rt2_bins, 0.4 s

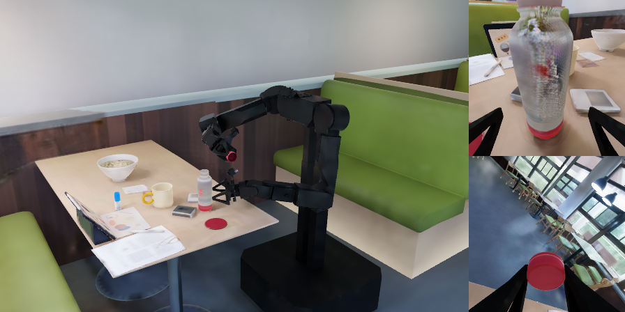R 588 131 290, 11 99 -4, 76 -6 65, 40. L 596 5 76, 87 -48 -13, -48 -88 -1, 98. Base. Camera 1419 1516 879, -49 -80 -34, -85 52 0

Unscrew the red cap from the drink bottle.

0 128 128 128 128 128 128 190 101 157 144 105 140 108 89 128 128 128
